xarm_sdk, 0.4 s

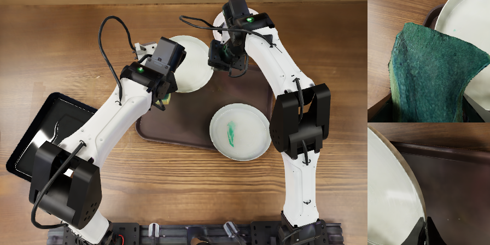R 475 -65 82, 11 33 -94, -9 -93 -34, 2. L 397 104 144, 47 10 -88, 27 -96 3, 52. Camera 29 29 904, 31 0 -95, -1 -100 0
right.set_servo_cartesian([474.9, -64.7, 81.7, -159.8, -4.3, -6.9])
right.set_gripper_position(20)
left.set_servo_cartesian([396.9, 104.5, 143.6, 177.8, -28.6, 16.6])
left.set_gripper_position(469)

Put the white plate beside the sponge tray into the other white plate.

right.set_servo_cartesian([501.6, -107.2, 100.0, -158.4, -3.3, -29.7])
right.set_gripper_position(0)
left.set_gripper_position(103)
